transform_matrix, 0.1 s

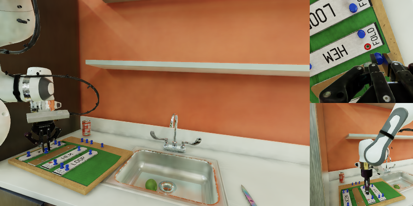R 385 259 206, -1 -3 -100, -89 46 -1, 12. Camera -78 -368 532, 95 28 -16, 29 -96 5
matrix: -0.458 -0.889 -0.005 0.385 -0.888 0.458 -0.033 0.259 0.032 -0.010 -0.999 0.206; gripper: 0.012

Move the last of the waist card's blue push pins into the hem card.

matrix: -0.450 -0.893 0.007 0.389 -0.893 0.450 0.006 0.248 -0.008 -0.003 -1.000 0.202; gripper: 0.000
